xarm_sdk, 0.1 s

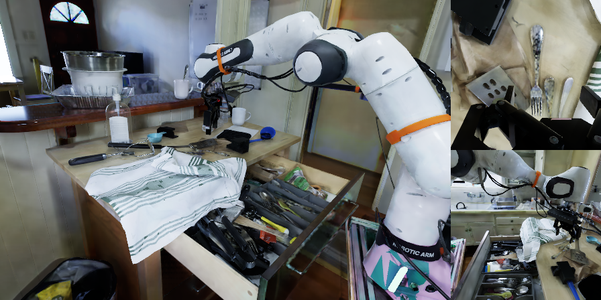R 678 -302 105, 0 -2 -100, -14 99 -2, 88. Camera 242 649 442, 34 -87 -37, -92 -38 6
arm.set_servo_cartesian([677.5, -301.9, 105.1, -179.0, -0.1, -172.1])
arm.set_gripper_position(846)

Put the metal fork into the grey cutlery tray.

arm.set_servo_cartesian([689.5, -304.3, 103.2, -180.4, -0.2, -171.7])
